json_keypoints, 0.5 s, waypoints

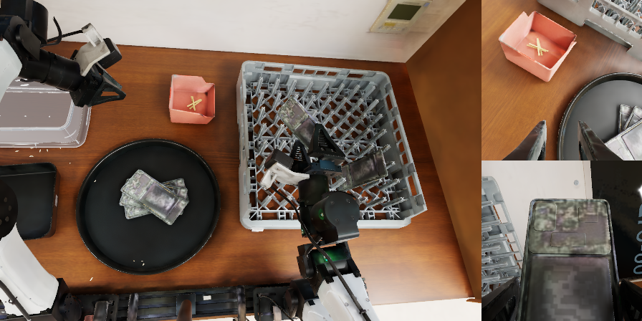R 313 -235 266, 100 -3 3, -4 -18 98, 73. L 440 164 210, 22 -67 -71, -86 -47 17, 24. Camera 48 -12 760, 39 -15 -91, -3 -99 15
{"right": {"points": [193.1, -232.0, 262.2, 314.7, -226.9, 220.4, 311.4, -243.5, 311.6]}, "left": {"points": [413.0, 244.1, 295.2, 420.8, 153.3, 214.1, 459.2, 174.3, 206.4]}}

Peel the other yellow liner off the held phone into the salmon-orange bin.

{"right": {"points": [193.3, -250.5, 295.2, 306.7, -251.6, 241.4, 317.1, -260.8, 313.7]}, "left": {"points": [361.5, 281.3, 329.0, 362.4, 199.3, 238.5, 406.2, 210.8, 239.9]}}
